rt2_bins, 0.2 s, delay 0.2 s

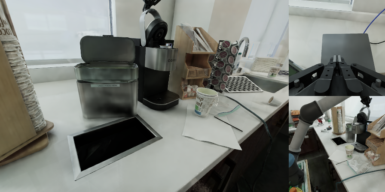R 849 80 452, 57 6 -82, 10 -100 0, 1. Camera 267 489 332, 73 -53 -42, -57 -82 5

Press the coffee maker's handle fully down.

0 116 127 132 129 129 128 255
